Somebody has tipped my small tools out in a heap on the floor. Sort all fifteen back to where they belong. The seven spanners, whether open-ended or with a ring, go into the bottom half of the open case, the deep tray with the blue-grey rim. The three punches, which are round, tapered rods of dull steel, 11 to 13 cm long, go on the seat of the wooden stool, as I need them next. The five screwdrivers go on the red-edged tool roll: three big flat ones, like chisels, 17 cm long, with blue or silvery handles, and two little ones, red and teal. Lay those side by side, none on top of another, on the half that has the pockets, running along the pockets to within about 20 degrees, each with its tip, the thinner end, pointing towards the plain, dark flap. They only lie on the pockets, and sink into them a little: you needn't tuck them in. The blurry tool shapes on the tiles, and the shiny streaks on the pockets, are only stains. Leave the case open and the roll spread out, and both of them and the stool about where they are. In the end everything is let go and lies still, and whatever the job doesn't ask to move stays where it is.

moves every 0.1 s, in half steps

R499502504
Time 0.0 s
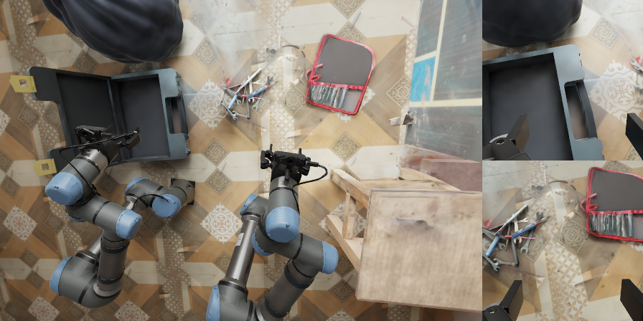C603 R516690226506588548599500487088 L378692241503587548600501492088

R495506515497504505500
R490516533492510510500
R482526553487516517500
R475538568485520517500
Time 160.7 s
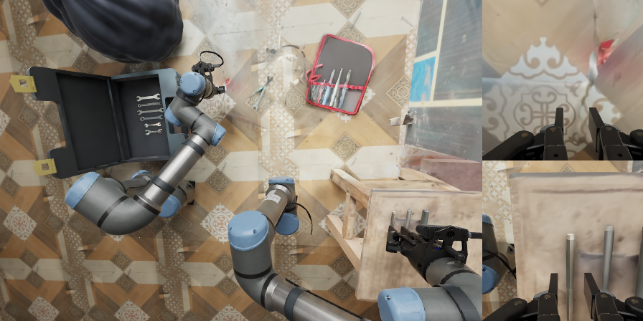C603 R592658173500600499600500501026 L440769276500600500600500507026

L743556501500576500500
L720550498500568500500
L679548478498556500500
L649542472500546500500
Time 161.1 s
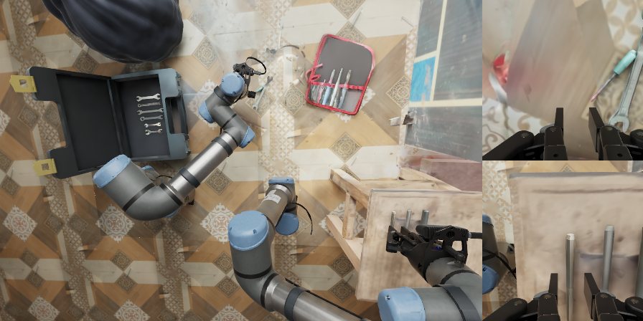C603 R592658173500600499600500501026 L477778275500600500595500468026

L655544468500548500500
L566522482500522502500
L515506495
hold
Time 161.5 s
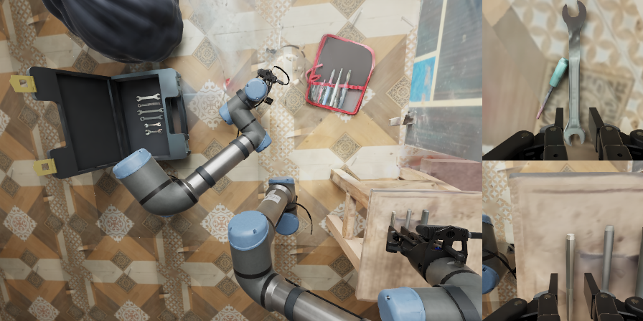C603 R592658173500600499600500501026 L490781272499600500589501454026

hold
hold
L502514500
L500526500
L500536500
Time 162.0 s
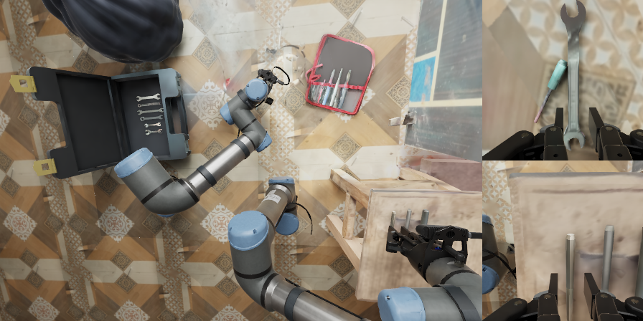C603 R592658173500600499600500501026 L491784272499600500589501454026

L498536498
L500536500
L500534498
L500532498
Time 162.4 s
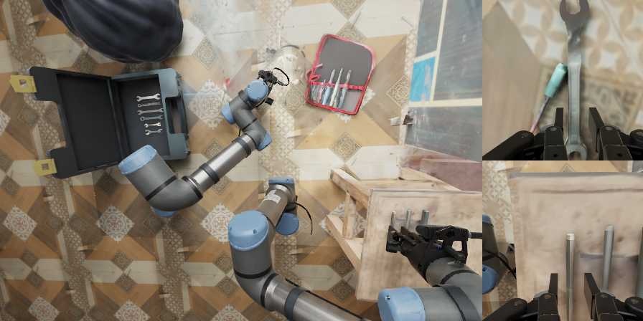C603 R592658173500600499600500501026 L491790272499600500589501454026

L498528498
L498526500
L498516498500500500475
L498508498500500500475
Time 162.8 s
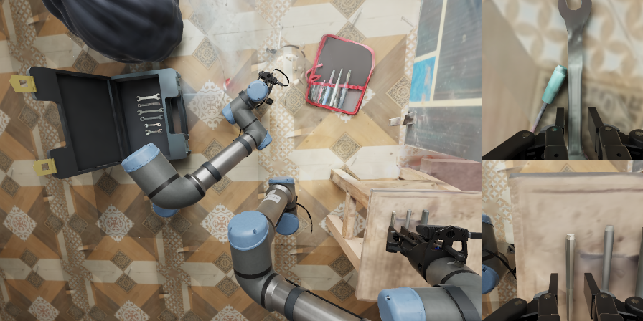C603 R592658173500600499600500501026 L491794272499600500589501454019

L498502498500500500476
L498500500500500500487
L498500500500500500487
L498500500500500500487
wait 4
L498488500
L498476500
L500464500
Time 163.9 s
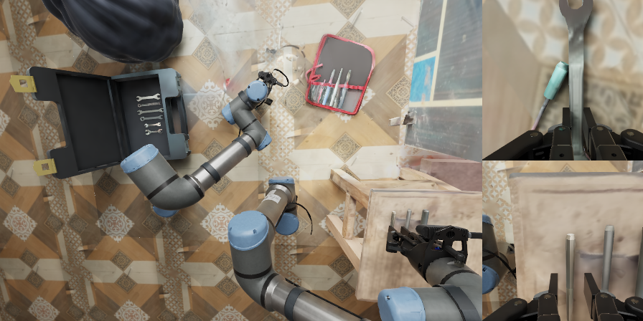C603 R592658173500600499600500501026 L490793272499600500589501454014

L502462502
L502462502
L502464502
L502476502
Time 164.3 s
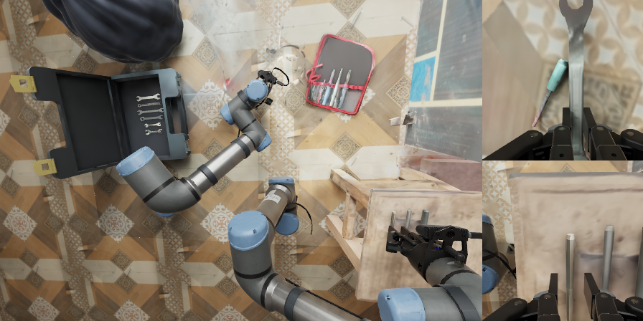C603 R592658173500600499600500501026 L490786272499600500589501454014

L502488502
L502496502
L502496502
L502496502
L502496502
hold
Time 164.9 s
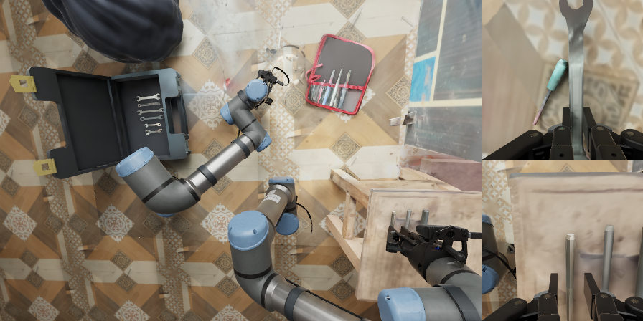C603 R592658173500600499600500501026 L491785272499600500589501454014

hold
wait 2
L482494504500494500490
L435476513500480500490
L362454524500458500490
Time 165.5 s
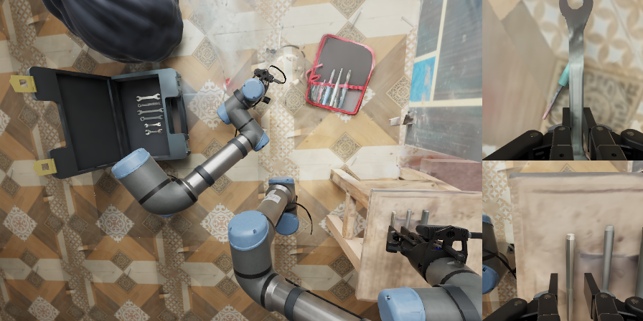C603 R592658173500600499600500501026 L484782273499600500592501461014

L289432525500436500490
L232422508500418500490
L192420479500406500490
L293450477500436500490
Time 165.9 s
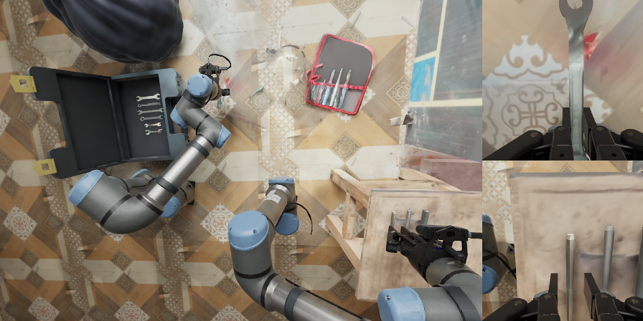C603 R592658173500600499600500501026 L444770274499600500600501503014

L286456450500432500490
L267464417500420500490
L288468423500428500490
L309480402500428500490
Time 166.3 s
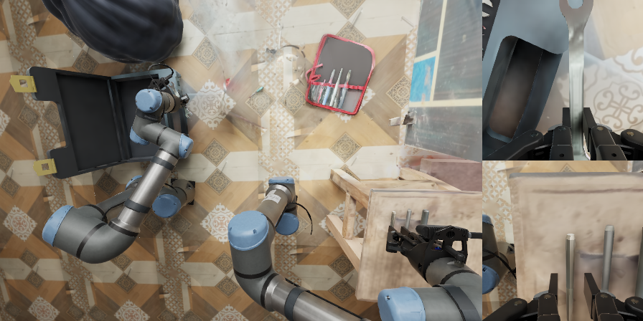C603 R592658173500600499600500501026 L402762262500600500587500550014

L311494375498422500490
L332494385500430500490
L364504383500438500490
L378514374500438500490
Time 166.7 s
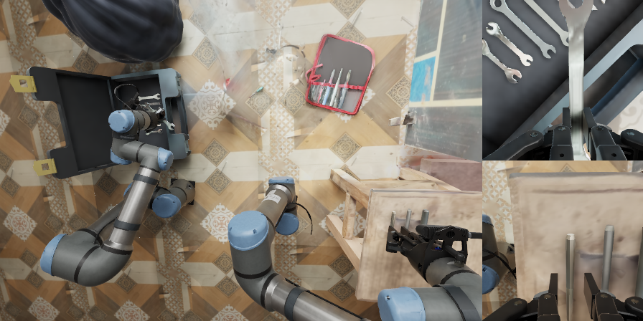C603 R592658173500600499600500501026 L373762241500600500558500581014

L355520340500422500490
L405522375500440500490
L445518419500464500490
L476510464500484500490
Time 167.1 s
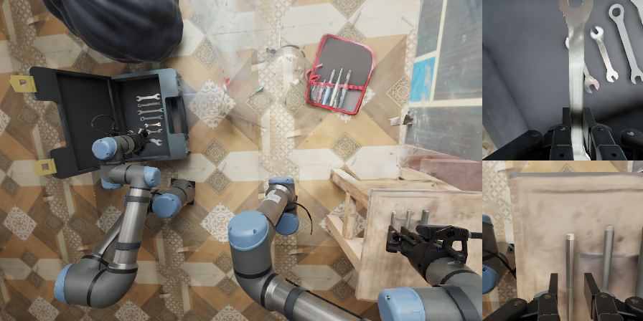C603 R592658173500600499600500501026 L357765220500600500528500596014

L494504491
hold
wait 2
L500516502498494500490
L501552506498478500490
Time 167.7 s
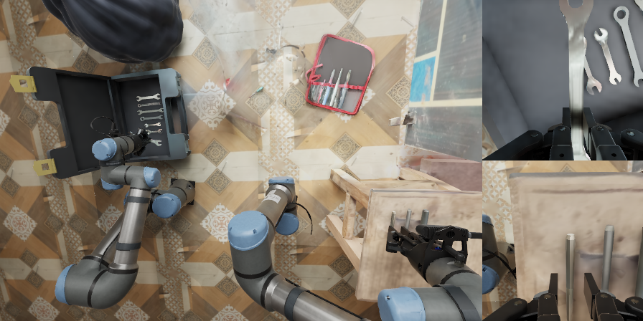C603 R592658173500600499600500501026 L356765220500600500526500597014

L499594506498458500490
L500618500500446500490
L498610492500448500490
L500578490500464500490
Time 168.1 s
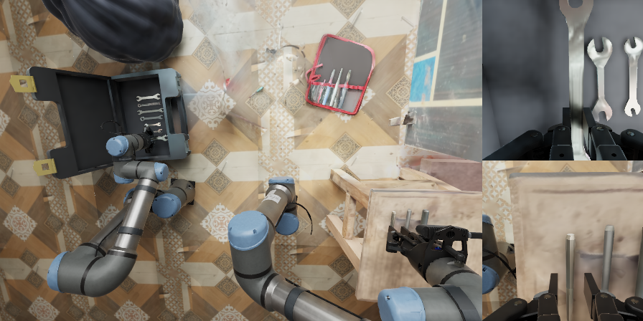C603 R592658173500600499600500501026 L356785220500600500495500600014

L499538494500482500490
L500510498
hold
hold
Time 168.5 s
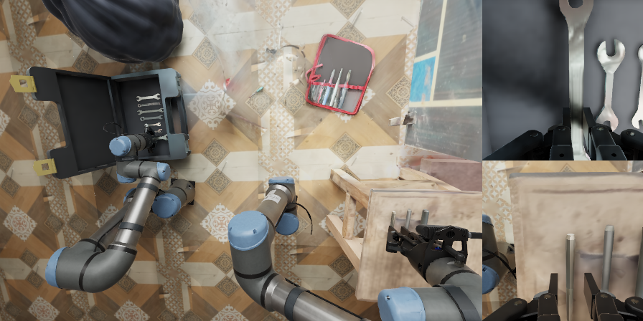C603 R592658173500600499600500501026 L356788220500600500490500599014

hold
L500508498
L500514498
L500520498
L500518498
L500514498
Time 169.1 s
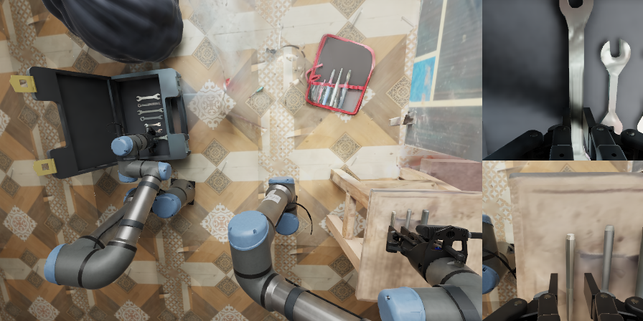C603 R592658173500600499600500501026 L356791220500600500490500599014

L500508500500500500514
L500504500500500500509
L500502500500500500509
hold
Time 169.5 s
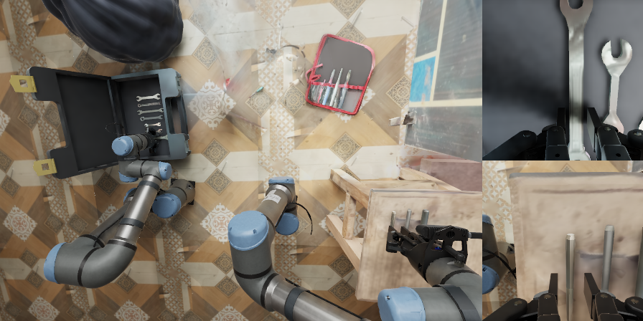C603 R592658173500600499600500501026 L356791220500600500490500599022

hold
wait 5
L500488500
L500476500
L500464502
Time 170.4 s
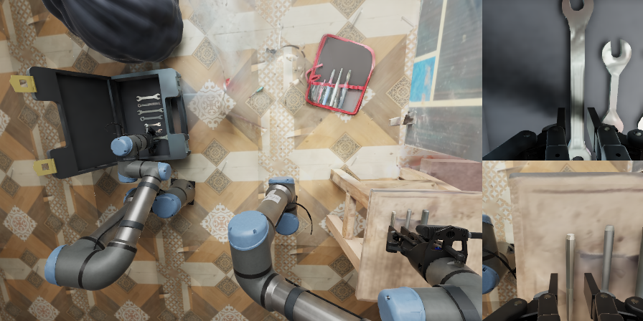C603 R592658173500600499600500501026 L356789219500600500490500599022

L500468502
L500480502
L500492502
hold
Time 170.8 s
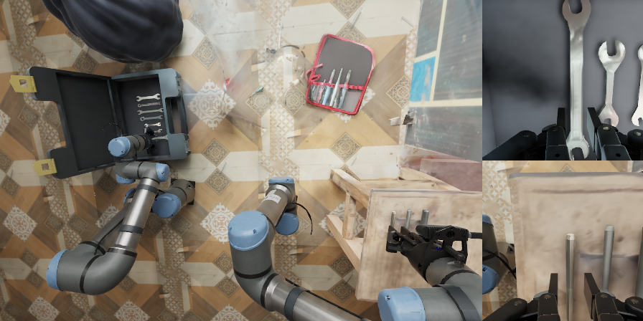C603 R592658173500600499600500501026 L356786220500600500490500599022

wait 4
L501490504
L500466510
L501430516
L502396518
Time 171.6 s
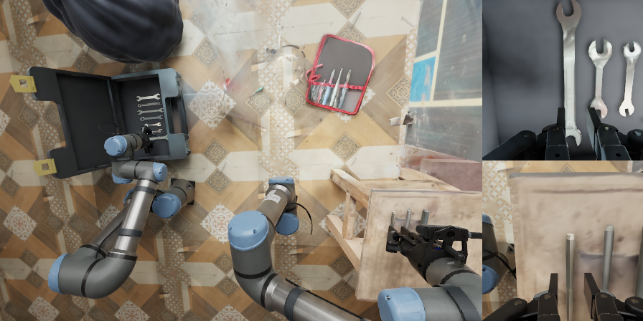C603 R592658173500600499600500501026 L356778222500600500490500599022

L500374510
L500364500
L500370488
L498390482
